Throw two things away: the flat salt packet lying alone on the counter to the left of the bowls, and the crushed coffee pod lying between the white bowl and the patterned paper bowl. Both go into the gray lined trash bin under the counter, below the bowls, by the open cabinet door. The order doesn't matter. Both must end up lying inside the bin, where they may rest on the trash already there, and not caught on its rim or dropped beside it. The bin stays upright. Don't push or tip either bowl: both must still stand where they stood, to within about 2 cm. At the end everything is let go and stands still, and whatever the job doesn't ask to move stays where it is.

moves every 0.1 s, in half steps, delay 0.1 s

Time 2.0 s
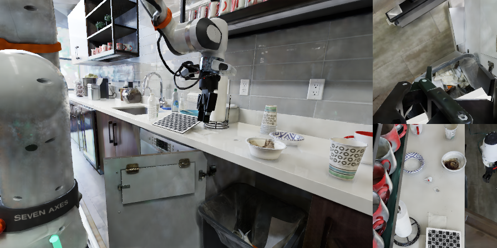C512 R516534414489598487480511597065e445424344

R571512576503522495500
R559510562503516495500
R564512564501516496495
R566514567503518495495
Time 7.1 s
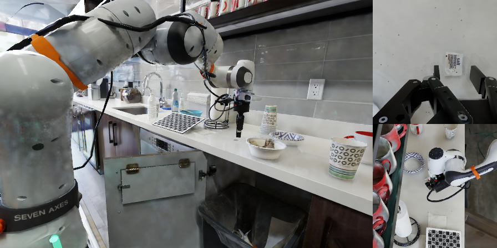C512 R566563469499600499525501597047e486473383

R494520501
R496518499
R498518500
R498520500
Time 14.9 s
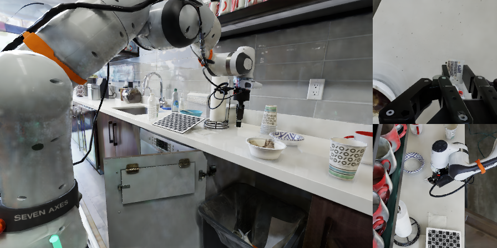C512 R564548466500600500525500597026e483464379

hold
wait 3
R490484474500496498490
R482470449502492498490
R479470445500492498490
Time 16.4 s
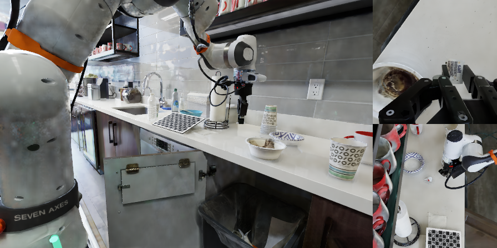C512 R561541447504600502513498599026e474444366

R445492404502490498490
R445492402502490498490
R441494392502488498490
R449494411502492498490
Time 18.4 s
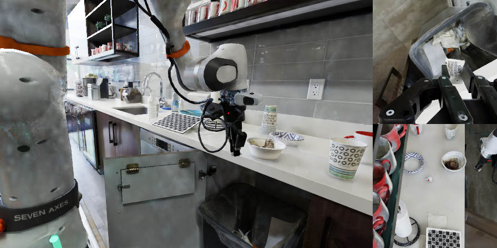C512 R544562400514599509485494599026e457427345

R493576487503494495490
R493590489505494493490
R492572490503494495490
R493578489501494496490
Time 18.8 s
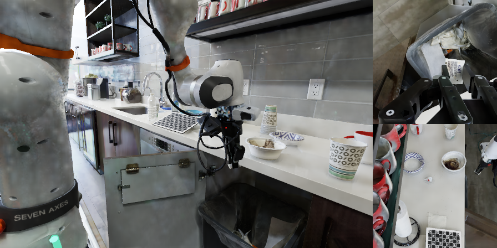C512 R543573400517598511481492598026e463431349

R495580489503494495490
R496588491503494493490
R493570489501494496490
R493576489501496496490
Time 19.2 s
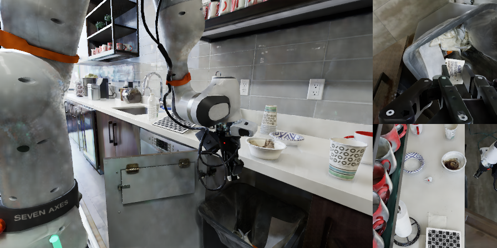C512 R543584400519597513479491597026e471436353

R496580491503496493490
R499588494503496493490
R498570492501496496490
R503576495501498494490
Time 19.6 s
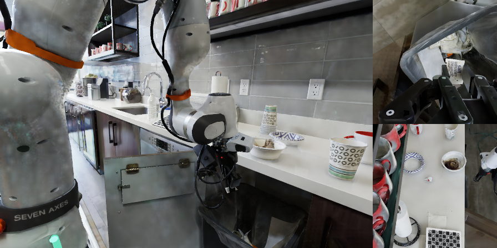C512 R542595399521597514477490597026e478443357

R510578500503498493490
R513590503504498491490
R509572502503498493490
R517576511502498491490
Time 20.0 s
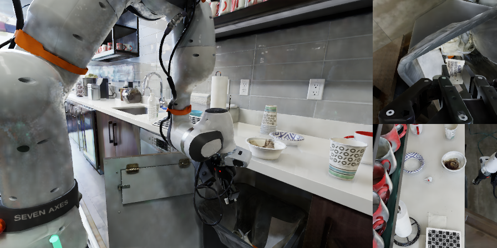C512 R543605400523596516477489597026e485450360

R529576518504498491490
R537580527506496488490
R530564522504496491490
R535564529504496489490
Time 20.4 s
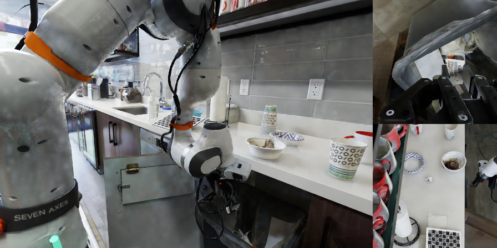C512 R547617402527594519477487596026e492462365

R543562537505498487490
R554564547507498484490
R543550537504498489490
R545554537504498489490
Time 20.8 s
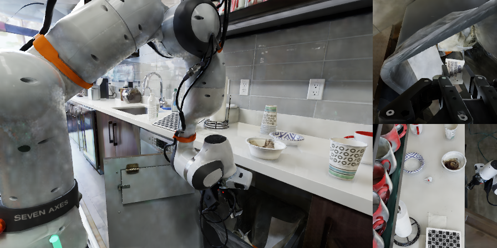C512 R552625408532592522475485596026e496472368

R552556540505500487490
R557560544505500487490
R558572546506500488490
R558580546504500489490
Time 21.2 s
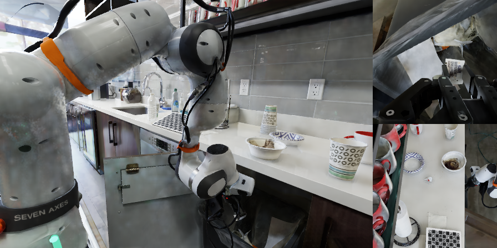C512 R559632413536590525474484595026e499484371

R552574541502500491490
R548580538
R545584537497500497490
R538574530
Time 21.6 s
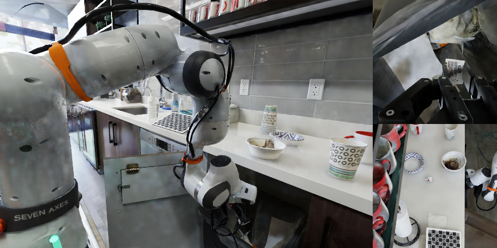C512 R565642418538589527474483595026e501495372

R535570529496500501490
R530562526
R528556522
R525548519496500501490
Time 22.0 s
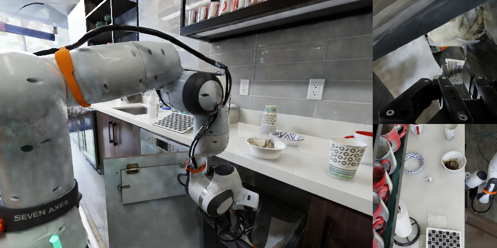C512 R569652422538589526474483595026e500507374

R518540516
R514534515
R511528512497500503490
R510526510
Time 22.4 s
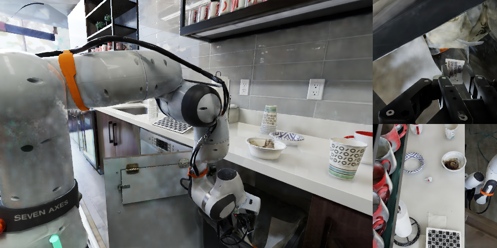C512 R572657424537589526474483595025e500513374

R510524508
R508522508
R506524507
R503518505496500501520
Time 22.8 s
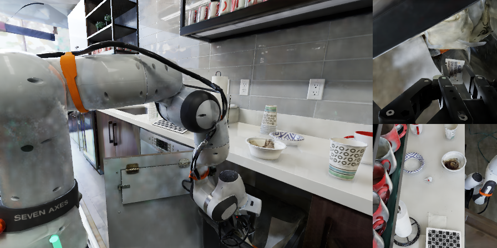C512 R573659425537589526474483595025e499516373

R501514504496500501520
R499510504494500501520
R498506502495500503512
R498504502
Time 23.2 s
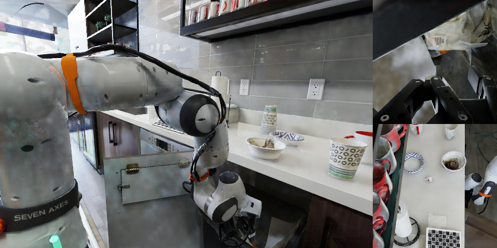C512 R573660425537589526474483595045e499518374

hold
hold
hold
hold
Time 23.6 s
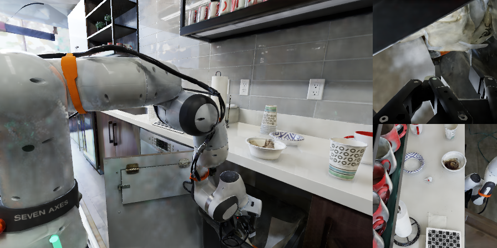C512 R574661426536590525474485595045e498518374

hold
hold
hold
hold
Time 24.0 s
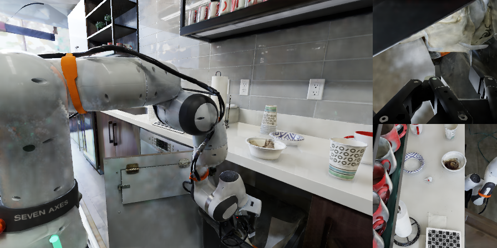C512 R573661426536590524474485595045e498518375

hold
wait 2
R487470489502500498500
R474442477
R457402463503500495500
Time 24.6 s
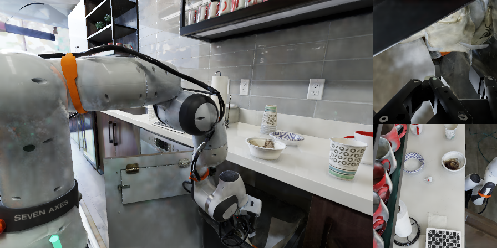C512 R573660425537590524474485595045e498515375

R441372448503500495500
R424354435
R432384444
R422382438
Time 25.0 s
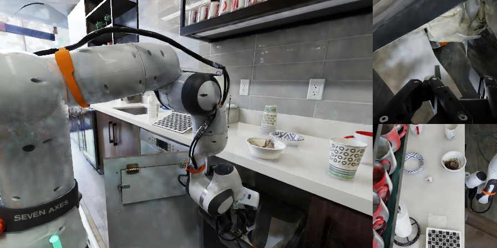C512 R569645420540588526474484595045e499501375

R410382428494498512500
R395378417493498514500
R414402435493498514500
R409396434491496516500
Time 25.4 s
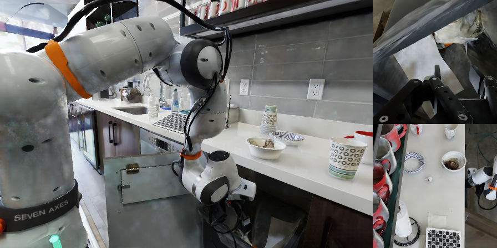C512 R560633411537590522476486596045e498484373

R403392432490496519500
R403372432488494521500
R423392450491494516500
R428376455491494516500
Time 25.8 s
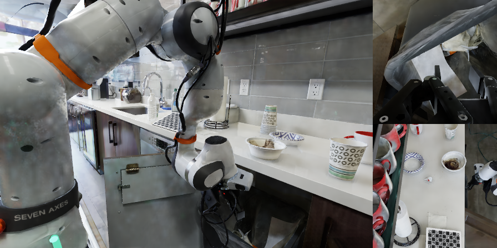C512 R550620403530594517479489597045e493467368

R443362466493492514500
R451344474493492514500
R463326482495492513500
R470362486496492509500
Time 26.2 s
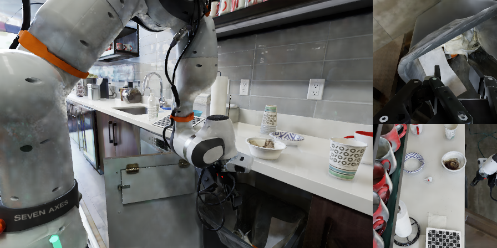C512 R546603400523596514480491597045e484450362

R475360487495490507500
R474362485495488505500
R477350489495488505500
R481334488495486503500
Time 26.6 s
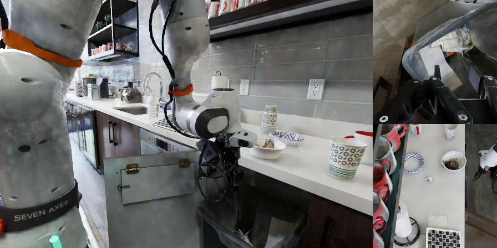C512 R544584400518598512479491597045e471436353

R485326487495486503500
R488324492497486503500
R494328501497488503500
R515344529498488500500
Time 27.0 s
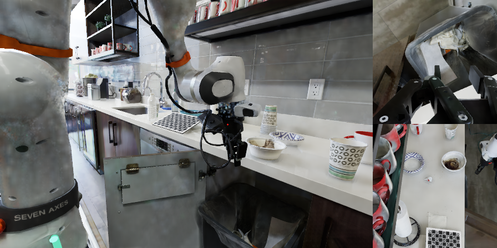C512 R544560400515598511476493597045e457428345

R535360556498486500500
R549402573498486500500
R559438581498488500500
R566468583498488498500
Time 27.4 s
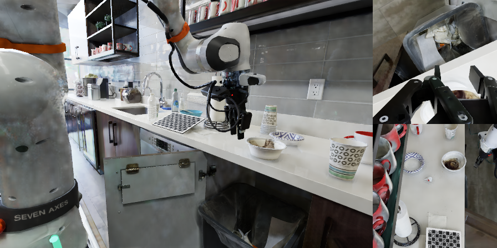C512 R547541408514598511473493596045e451425342

R556490565498490498500
R559504569498492498500
R563508572498492498500
R570506583497492497500
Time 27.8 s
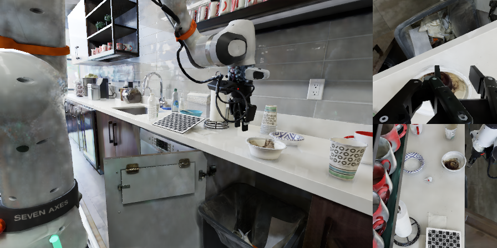C512 R553539417513598512470492595045e456428346

R561506568497494497500
R561506572497494497500
R566506573497494497500
R572504582497494495500
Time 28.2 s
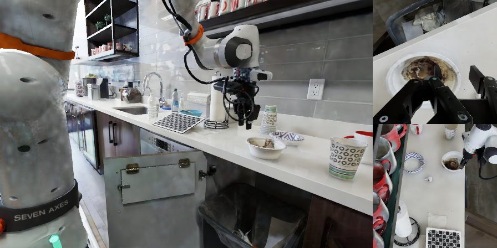C512 R560540427513598513468492594045e464432351

R561504568497496497500
R563506572497496497500
R566506575497494497500
R574506584499494494500
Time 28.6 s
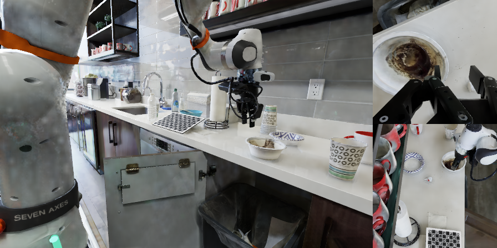C512 R566540436513598513467492594045e470437357

R563506568499494494500
R563512570499496496500
R566514573497496497500
R574514582497496497500
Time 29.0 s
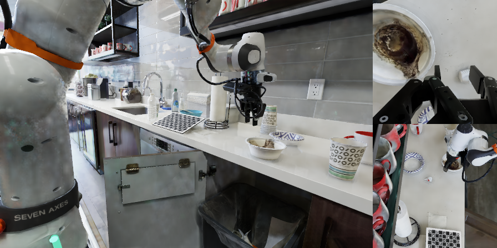C512 R573540446513598514465491593045e476444362

R564514567497496497500
R564522565497496497500
R563526560497496497500
R560526556497498497500
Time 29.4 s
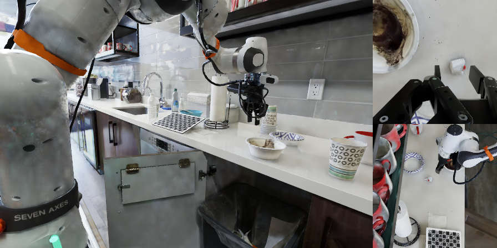C512 R578542455512598514464492593045e482452368

R557524551497498495500
R553522543497498495500
R544516531497498495500
R541512526
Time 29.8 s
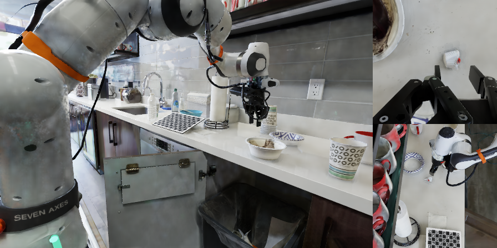C512 R582545461512598514463492592045e486461372

R537510520
R537510518
R535512517497500495500
R534514515497500495500
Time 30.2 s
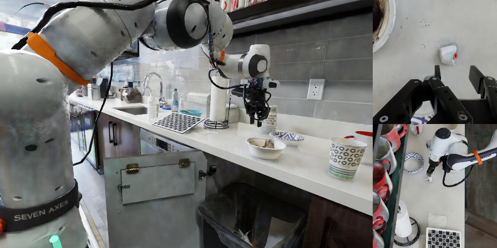C512 R584546464511598514463491592045e488466375

R534514515497500495500
R531512511497500495500
R528508506497500495500
R525506503497500495500
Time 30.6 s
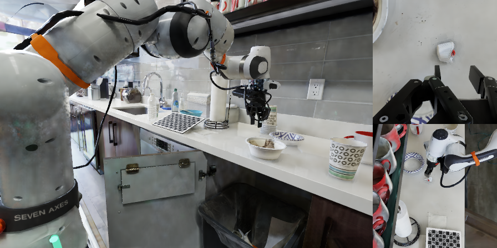C512 R586547466511598514462491592045e490470376

R524504499497500495500
R522504497497500495500
R521504495496500493500
R518506496497500495500
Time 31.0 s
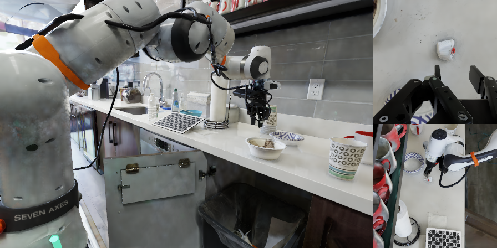C512 R587547466512598513462493592045e490473377

R512504499
R506502501
hold
hold
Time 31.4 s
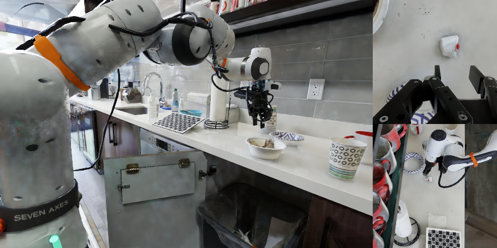C512 R589548466514598512462494592045e491474378

hold
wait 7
R491524498500504502500
R483550498502510502500
R483576498502510502500
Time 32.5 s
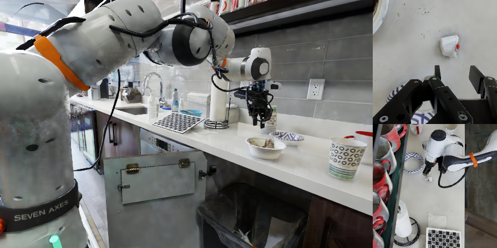C512 R588549466513598511464494593045e491475378

R485592499502508500500
R490580500
R496566501
R500544502
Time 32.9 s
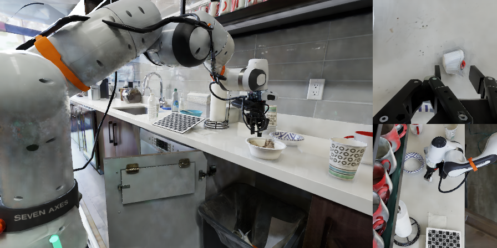C512 R586561465512599510467494594045e491475378

R503530503
R503518503503500497493
R503510505503500497493
R503508505503500497495
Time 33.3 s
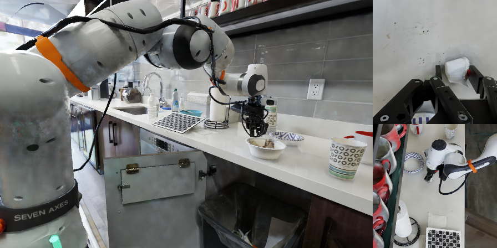C512 R586564465512599510467494594041e491477378

R503506505
R503506505
R503506505
R501506504
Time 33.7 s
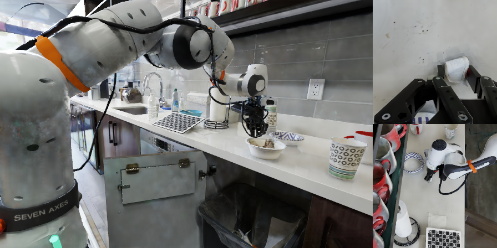C512 R587565465513599511467494594038e491477378

R500506502
hold
hold
R498498500502500500461
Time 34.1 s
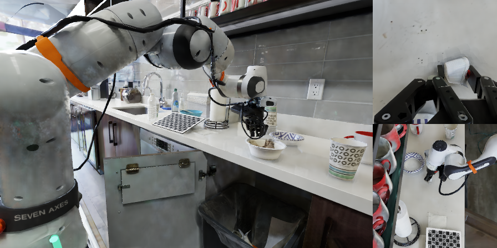C512 R587566466514598512467493594038e491477378

R498496500502500500461
R498498498500500500465
R497496497500500502475
R495496497500500502476
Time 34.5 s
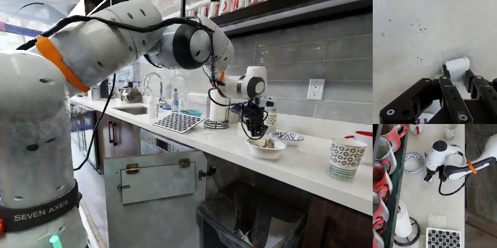C512 R587566466514598512467493594024e491476378

R495496497500500502476
R495496497500500502476
R497496497
R498496498
hold
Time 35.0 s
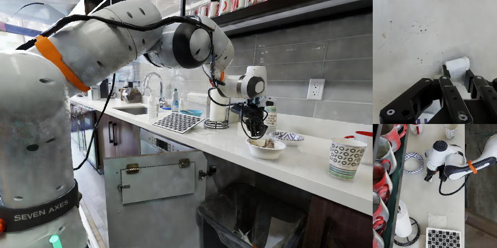C512 R587565466514598512467493594024e491476378

hold
R498476500
R498452500
R496426499
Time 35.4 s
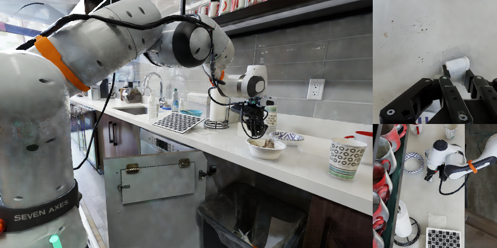C512 R587563466515598513467493594024e491474378

R493406495
R487400489
R481400482
R482434484
